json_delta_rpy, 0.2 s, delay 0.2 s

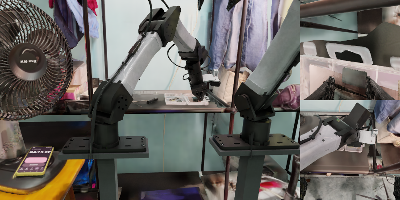R 222 -134 374, 69 2 -72, 2 -100 0, 94. L 455 -178 24, 37 -33 -87, -91 4 -40, 36. Camera -471 102 251, 97 -4 -25, -4 -100 0

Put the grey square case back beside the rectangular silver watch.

{"left": {"position": {"x": -1.7, "y": -0.1, "z": 41.1}, "rotation": {"roll": -3.3, "pitch": -3.3, "yaw": 0.1}}}
